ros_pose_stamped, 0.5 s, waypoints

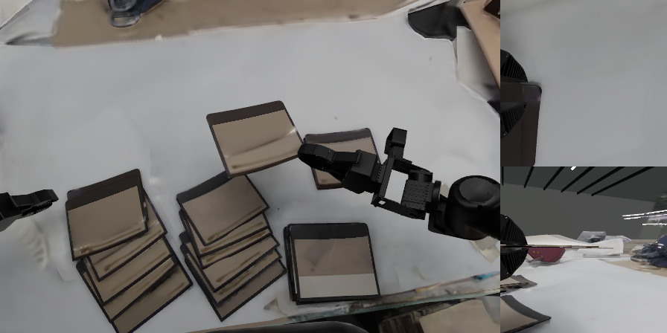R 445 -154 168, 55 84 -5, -3 -5 -100, 3. L 461 447 56, 53 -33 -78, 23 -83 51, 22. Camera 149 4 720, 45 -6 -89, -14 -99 0
right_pose: {position: {x: 0.4451, y: -0.1544, z: 0.1678}, orientation: {x: -0.696, y: 0.205, z: -0.197, w: 0.660}}
right_gripper: {position: 0.0027}
left_pose: {position: {x: 0.4605, y: 0.4467, z: 0.0565}, orientation: {x: 0.926, y: 0.184, z: 0.240, w: 0.227}}
left_gripper: {position: 0.0220}

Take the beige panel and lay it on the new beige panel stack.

right_pose: {position: {x: 0.4429, y: -0.3167, z: 0.1334}, orientation: {x: -0.779, y: 0.259, z: -0.226, w: 0.524}}
right_gripper: {position: 0.0000}
left_pose: {position: {x: 0.4684, y: 0.4425, z: 0.0461}, orientation: {x: 0.926, y: 0.185, z: 0.241, w: 0.226}}
left_gripper: {position: 0.0225}
